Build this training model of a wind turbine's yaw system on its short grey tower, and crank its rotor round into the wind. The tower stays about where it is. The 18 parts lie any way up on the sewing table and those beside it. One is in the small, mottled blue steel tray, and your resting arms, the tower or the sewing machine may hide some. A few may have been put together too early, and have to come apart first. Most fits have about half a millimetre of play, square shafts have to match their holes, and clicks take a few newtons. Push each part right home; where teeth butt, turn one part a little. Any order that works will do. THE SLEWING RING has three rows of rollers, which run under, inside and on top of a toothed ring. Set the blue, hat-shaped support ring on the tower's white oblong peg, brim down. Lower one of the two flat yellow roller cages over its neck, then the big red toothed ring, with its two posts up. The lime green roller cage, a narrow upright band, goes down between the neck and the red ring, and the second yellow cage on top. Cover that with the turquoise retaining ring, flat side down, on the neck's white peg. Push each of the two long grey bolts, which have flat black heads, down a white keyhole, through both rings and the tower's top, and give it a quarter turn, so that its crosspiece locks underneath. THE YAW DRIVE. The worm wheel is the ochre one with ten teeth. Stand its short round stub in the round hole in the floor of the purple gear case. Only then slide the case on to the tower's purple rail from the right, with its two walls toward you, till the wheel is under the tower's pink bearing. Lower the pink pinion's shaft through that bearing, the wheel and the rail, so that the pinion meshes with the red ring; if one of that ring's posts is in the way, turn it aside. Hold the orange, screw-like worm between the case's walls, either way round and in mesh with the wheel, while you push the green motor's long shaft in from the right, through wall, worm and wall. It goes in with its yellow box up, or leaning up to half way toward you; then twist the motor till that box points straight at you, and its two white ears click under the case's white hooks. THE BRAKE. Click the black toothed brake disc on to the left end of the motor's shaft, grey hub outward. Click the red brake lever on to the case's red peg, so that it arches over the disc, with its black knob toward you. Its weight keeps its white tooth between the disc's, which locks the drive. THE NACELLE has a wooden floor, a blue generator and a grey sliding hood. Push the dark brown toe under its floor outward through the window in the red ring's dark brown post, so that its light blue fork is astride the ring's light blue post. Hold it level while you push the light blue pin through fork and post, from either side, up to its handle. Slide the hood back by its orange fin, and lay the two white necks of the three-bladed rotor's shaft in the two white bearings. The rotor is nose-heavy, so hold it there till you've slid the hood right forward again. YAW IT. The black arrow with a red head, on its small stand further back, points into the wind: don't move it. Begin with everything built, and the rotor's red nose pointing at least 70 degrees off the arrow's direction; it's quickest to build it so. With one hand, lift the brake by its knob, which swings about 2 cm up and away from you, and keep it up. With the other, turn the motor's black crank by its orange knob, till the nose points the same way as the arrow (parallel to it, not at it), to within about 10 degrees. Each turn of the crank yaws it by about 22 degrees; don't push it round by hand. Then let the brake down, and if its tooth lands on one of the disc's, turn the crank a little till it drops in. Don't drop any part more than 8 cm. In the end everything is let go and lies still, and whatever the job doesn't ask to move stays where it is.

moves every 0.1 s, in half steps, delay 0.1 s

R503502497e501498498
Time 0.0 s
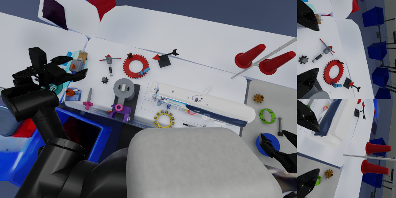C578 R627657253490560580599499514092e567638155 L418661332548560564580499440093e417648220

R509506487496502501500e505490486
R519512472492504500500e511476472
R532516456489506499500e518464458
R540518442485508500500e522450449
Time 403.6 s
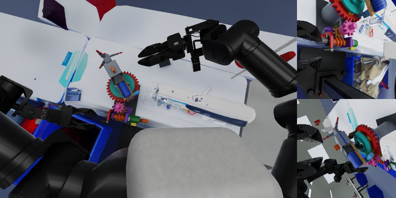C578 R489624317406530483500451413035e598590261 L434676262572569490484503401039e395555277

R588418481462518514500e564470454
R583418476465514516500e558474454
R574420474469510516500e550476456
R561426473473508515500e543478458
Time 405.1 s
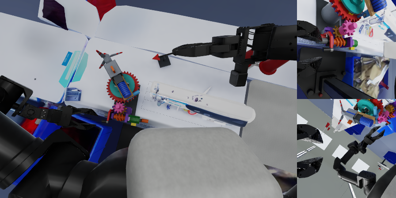C578 R516595308401503490503419441035e617582245 L434676262572569490484503401039e395555277

R529586461474514505500e537542443
R538624434460518506500e547554413
R539646405448522508500e549554388
R535650381438528508500e547544365
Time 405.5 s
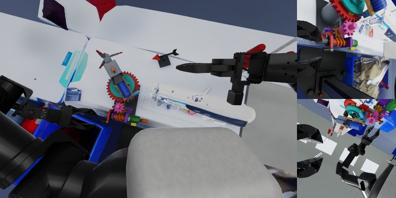C578 R522612299400499501501409458035e624588232 L434676262572569490484503401039e395555277

R527642358432530508500e539526351
R517622345427530507500e528504350
R508596345427530507500e516482357
R501570357431528506500e506464374
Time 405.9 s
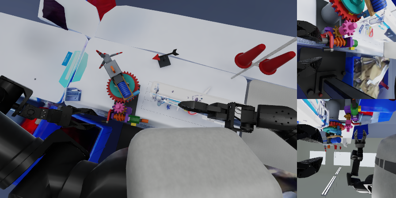C578 R527637272403500524501400503035e631592204 L434676262572569490484503401039e395555277

R496548377439524504500e498456399
R494528406453518502500e496458429
R495514441471512501500e496472460
R498506476488504501500e498488484
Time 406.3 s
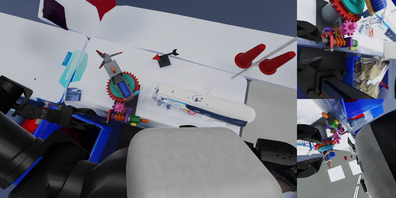C578 R527646251408510537506408539035e631585186 L434676262572569490484503401039e395555277

R498502494
R500502500
hold
hold
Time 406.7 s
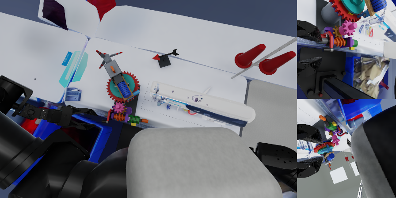C578 R526646249408511537507410542035e631584184 L434676262572569490484503401039e395555277

R499510504e500508506
R497534513498502501500e501526520
R492564523e501552541
R482594527496502501500e495574557
R469616531e485592568
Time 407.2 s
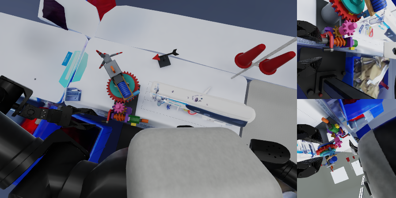C578 R525655253408511538508410543035e631591190 L434676262572569490484503401039e395555277

R453628527e472604574
R439630520e459608571
R429624513e447602566
R423612506e441594557
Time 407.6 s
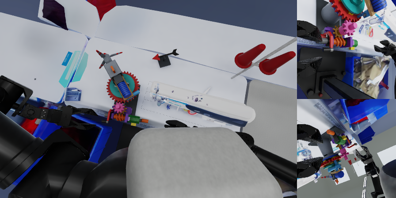C578 R515679259409511539508410543035e625611204 L434676262572569490484503401039e395555277

R425592499502498499500e441578545
R439566496e451558532
R462540496502498499500e470534518
R484518496e487514507
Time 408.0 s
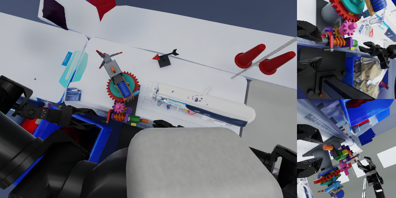C578 R502695260408510538508410542035e615625212 L434676262572569490484503401039e395555277

R498506499
hold
hold
hold
R492502502500500500493 L508506500500500500487
